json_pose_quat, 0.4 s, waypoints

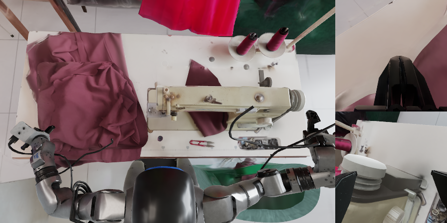R 229 -484 206, 65 -36 -67, -76 -32 -57, 82. L 219 487 19, 46 58 -67, 79 -62 0, 0. Camera 130 28 859, 20 -6 -98, 0 -100 7
{"right": {"position": [0.229, -0.484, 0.206], "rotation": [0.074, -0.706, 0.579, -0.402], "gripper": 0.082}, "left": {"position": [0.219, 0.487, 0.019], "rotation": [0.176, -0.821, -0.401, -0.365], "gripper": 0.000}}

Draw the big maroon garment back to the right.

{"left": {"position": [0.212, 0.493, 0.063], "rotation": [0.178, -0.825, -0.399, -0.360], "gripper": 0.043}}
